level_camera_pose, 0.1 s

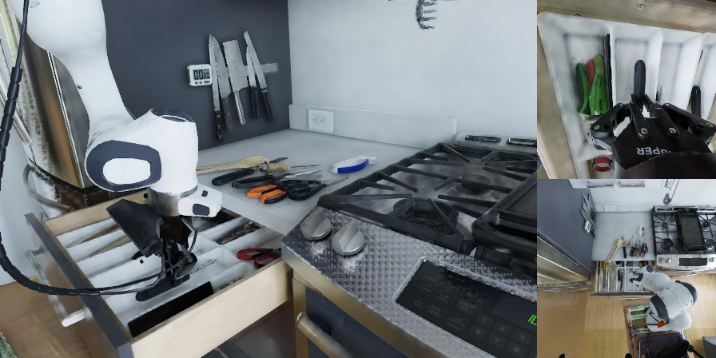R -224 425 644, -17 98 10, -65 -19 74, 24. Camera 321, -2 33 94, 100 7 0
R444606411483598510435481574024

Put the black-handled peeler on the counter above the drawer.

R442589409482598509435481574000
